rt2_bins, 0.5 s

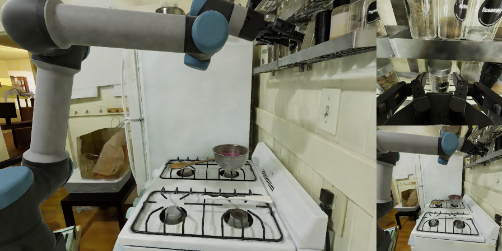R 781 11 545, 92 -21 -34, -22 -97 0, 53. Camera 372 -487 429, 18 96 -21, 98 -19 -4

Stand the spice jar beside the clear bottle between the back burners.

0 129 128 128 129 129 128 214
